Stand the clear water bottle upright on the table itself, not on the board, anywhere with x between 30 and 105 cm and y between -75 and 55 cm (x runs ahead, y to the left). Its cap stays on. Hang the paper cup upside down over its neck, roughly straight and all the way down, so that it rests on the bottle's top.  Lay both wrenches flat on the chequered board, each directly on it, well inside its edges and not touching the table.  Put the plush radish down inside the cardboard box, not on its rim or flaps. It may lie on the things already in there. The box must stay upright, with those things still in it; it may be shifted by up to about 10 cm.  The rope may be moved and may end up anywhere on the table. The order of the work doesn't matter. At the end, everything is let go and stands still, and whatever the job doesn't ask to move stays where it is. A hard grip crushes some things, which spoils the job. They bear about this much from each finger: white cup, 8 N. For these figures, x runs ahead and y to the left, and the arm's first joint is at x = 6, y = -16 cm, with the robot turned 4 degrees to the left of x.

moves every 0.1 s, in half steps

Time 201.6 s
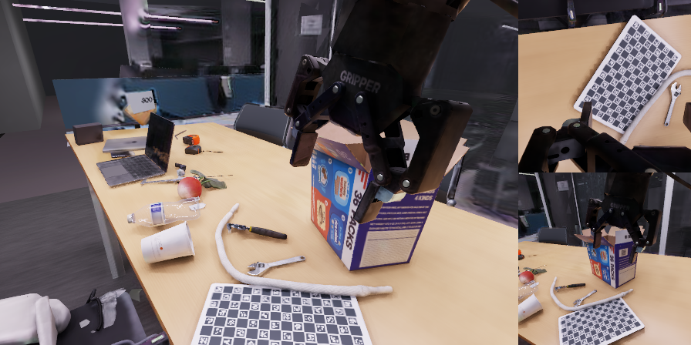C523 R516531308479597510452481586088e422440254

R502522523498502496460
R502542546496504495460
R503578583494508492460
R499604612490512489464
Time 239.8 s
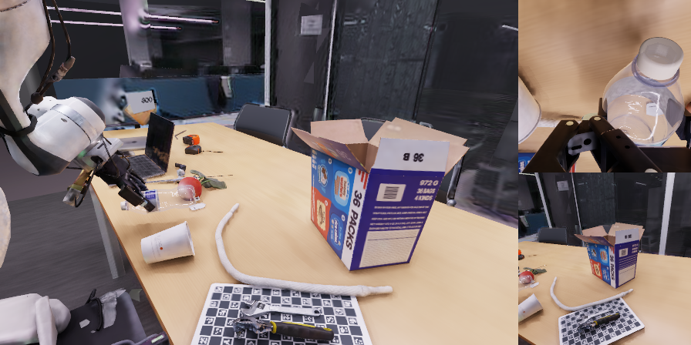C523 R426598424555582517469501595061e417465328

hold
R501504502
R502504504
R500504504
R500504504
R500504504
R500504504
R500504504
R500504504
R500504504
R500504504
R500502504
R500502504
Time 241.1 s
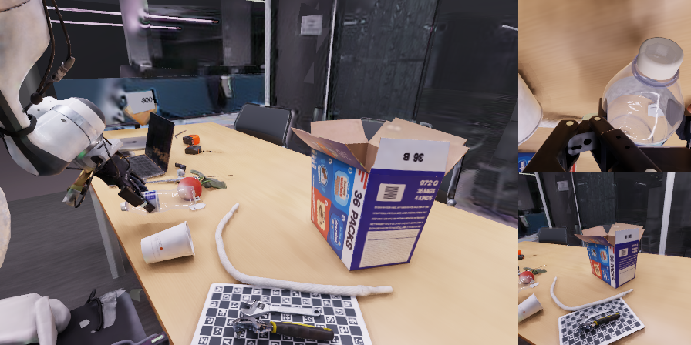C523 R426598423555582517469501595061e417465328

R500500504
R501500506
R500500504
R500500504
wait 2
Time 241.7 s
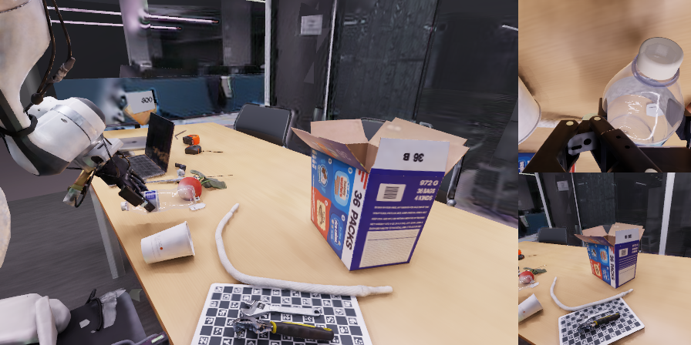C523 R426598424555582517469501595061e417466328

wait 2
R517482498487488495490
R533464495473476491490
R569450491447454483490
R595438485426438480490
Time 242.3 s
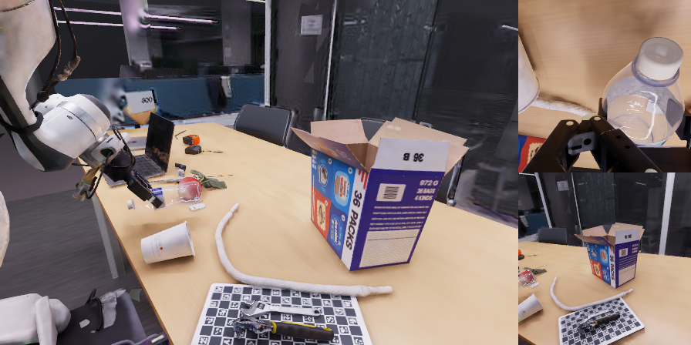C523 R432595424557581513456517588061e420465329

R611432482411426481490
R617432479404422485490
R616438477400420486490
R615442475397420490490
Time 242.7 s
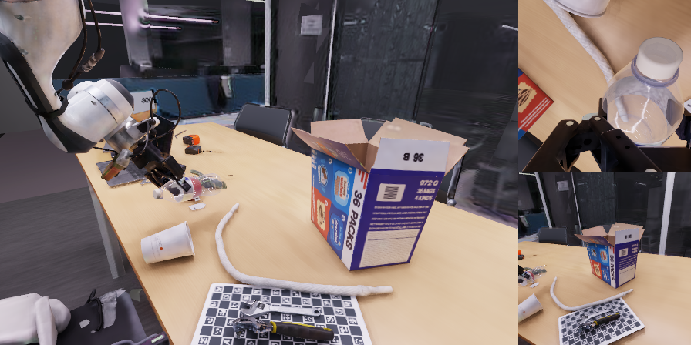C523 R451587423563578498432556548061e427464329

R611448477395420493490
R610452480393422499490
R609458482393426503490
R609464487390428507490
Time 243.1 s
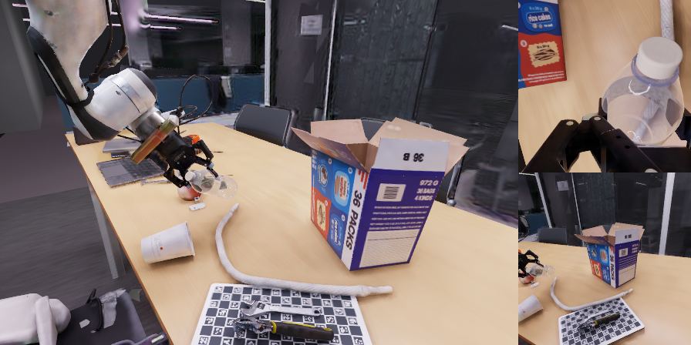C523 R470580419568572484427566484061e434465331

R608470490390432511490
R607472492390434516490
R606472495391438522490
R608472498392440524490
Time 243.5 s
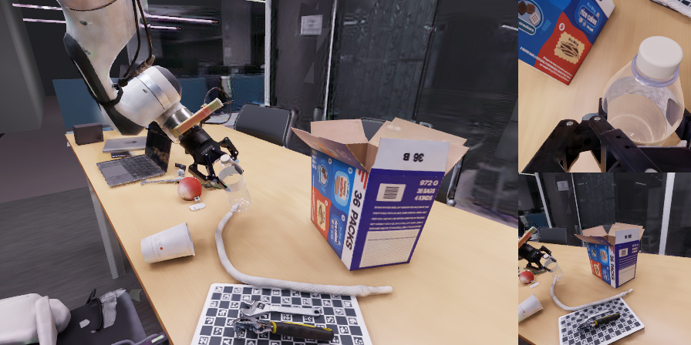C523 R488576417570564468437535431061e439470335

R586498503412454521490
R565524506433464517490
R536542509458478509490
R514546511477486502490
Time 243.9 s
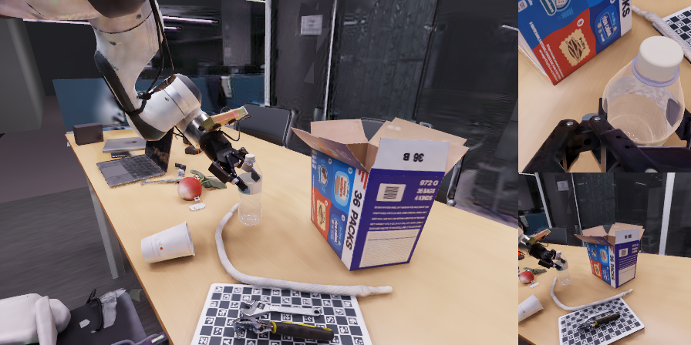C523 R498580416569560460448503414061e443477339

R503534512488492497490
R499520512494496496490
R501506511496496495490
R503498510
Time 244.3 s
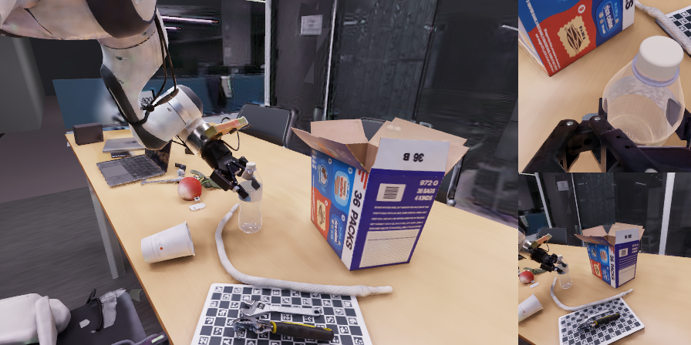C523 R498584416570559459450499414061e444481342

R502498508
R501498506
R501498506
R501498506
R501498506
R501498506
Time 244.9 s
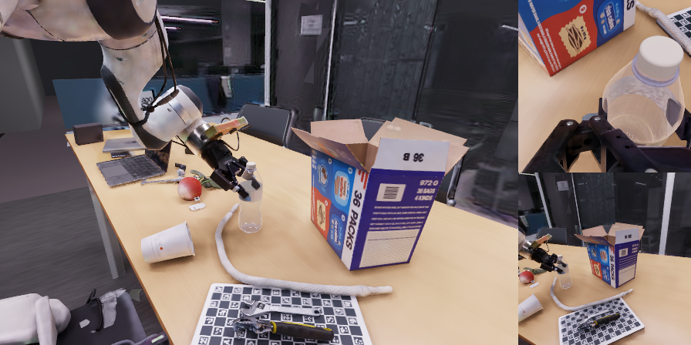C523 R498584416570558459450499413061e444482342

R501498506
R502498504
hold
hold
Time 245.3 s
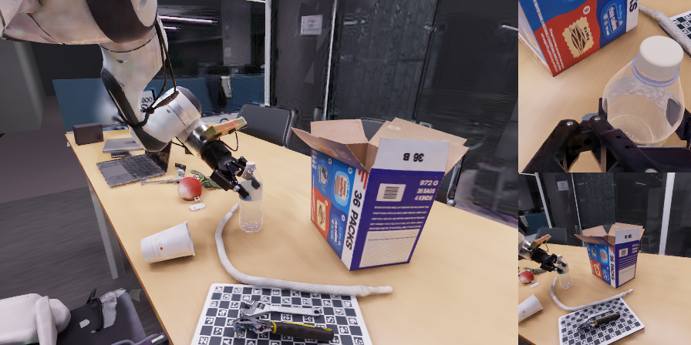C523 R498584417571557459451499413061e444483342

hold
hold
hold
R499498498502502499527
R499498498502502499527
